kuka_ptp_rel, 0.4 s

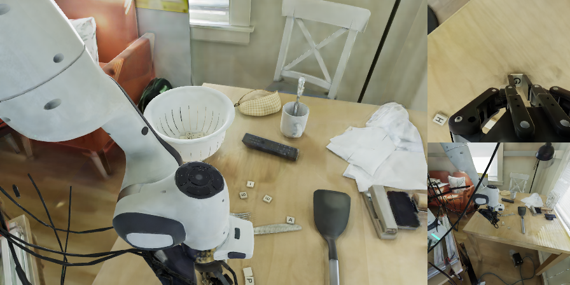R joints 4 22 -17 -144 20 165 -40, 429 -131 15, 0 -1 -100, -16 99 -1, 17. Camera 318 -369 680, 36 63 -69, 85 -53 -3

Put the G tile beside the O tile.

PTP_REL {A1 10.28, A2 -4.81, A3 -6.98, A4 -4.16, A5 0.18, A6 -1.32, A7 21.74}
GRIP(0.0)
